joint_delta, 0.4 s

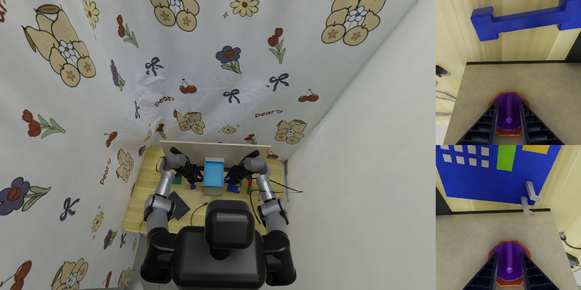R joints -55 -19 13 -56 -58 85 18, 466 -49 96, 1 47 -88, -100 3 0, 29. L joints -55 26 -12 -51 62 87 -9, 469 109 93, -1 -47 -88, 100 -2 0, 29. Camera -82 22 1413, 52 -1 -85, 2 -100 2

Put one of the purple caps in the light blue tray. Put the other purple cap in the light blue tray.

R499501502502504500503471 L500500499502500498501471
